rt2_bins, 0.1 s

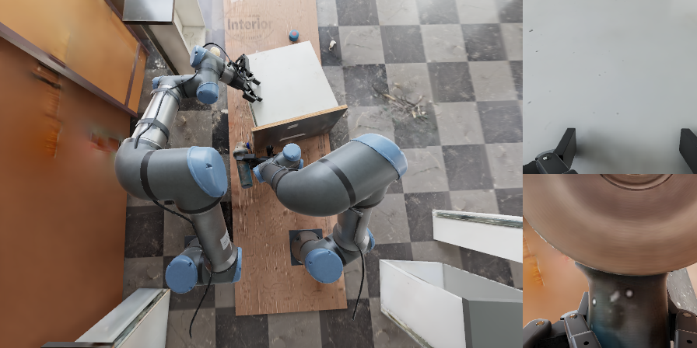R 438 61 109, 16 97 -20, -32 -14 -94, 57. L 752 -62 221, -5 -77 -64, -99 -5 13, 88. Camera 267 -24 975, 11 -3 -99, -5 -100 2

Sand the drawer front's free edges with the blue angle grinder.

0 128 127 128 128 128 128 208 128 128 128 128 128 128 1
